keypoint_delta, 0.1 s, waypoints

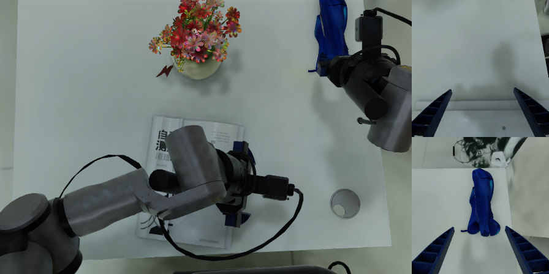R 285 934 346, -3 79 61, 100 1 5, 83. L 87 1001 82, 38 92 -4, -12 0 -99, 102. Camera 1043, 0 98 19, 100 0 0

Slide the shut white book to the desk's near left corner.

R500500500497502499506501499 L492520501500500498499501498
